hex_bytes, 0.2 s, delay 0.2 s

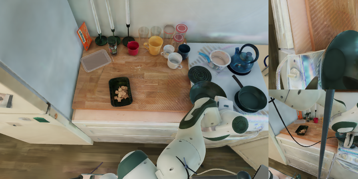R 434 958 329, 8 89 45, 14 -46 88, 47. Camera 1108, -1 89 45, 100 1 0

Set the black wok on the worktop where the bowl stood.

7FB7FB7FE80080080065B
